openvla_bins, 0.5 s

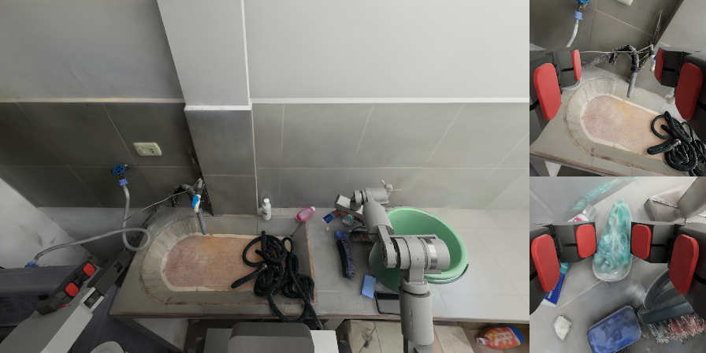R 484 218 1282, 30 30 90, 83 39 -41, 27. L -487 261 706, 1 -41 91, 95 -30 -14, 106. Camera 1109, -2 -70 -71

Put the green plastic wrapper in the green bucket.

124 109 110 128 128 129 41 128 128 128 128 128 128 255
